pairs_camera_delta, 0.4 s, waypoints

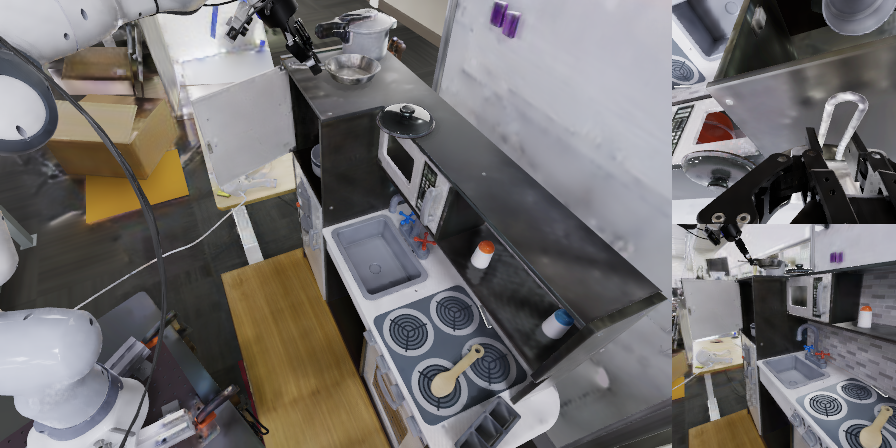R -46 -353 822, 53 58 62, -1 -72 69, 25. Camera 816, 0 -66 -75

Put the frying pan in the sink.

position x=+12 y=+64 z=-102 rotation rx=-5.0 ry=-30.0 rz=-16.3 grip=-25
